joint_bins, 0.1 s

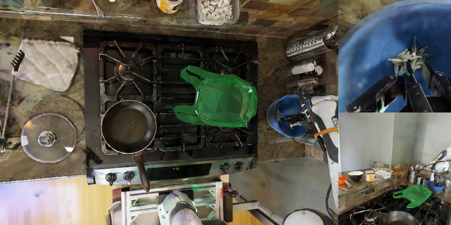R joints -40 29 -12 -102 9 130 -83, 412 -507 61, 1 1 -100, -43 90 0, 22. Camera 452 209 770, -1 -21 -98, 0 -98 21

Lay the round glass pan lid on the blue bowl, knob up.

129 120 128 128 125 120 130 63
